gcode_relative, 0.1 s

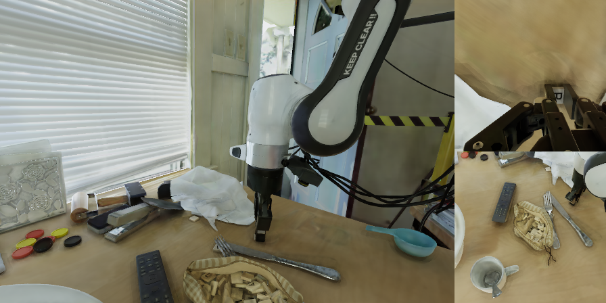R 528 -6 13, 1 0 -100, -16 99 0, 17. Camera 500 452 313, 23 -95 -23, -97 -24 2

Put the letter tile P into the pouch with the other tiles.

G91 G1 X-1.7 Y-1.6 Z2.1 A0.0 B0.0 C0.0 S0.2
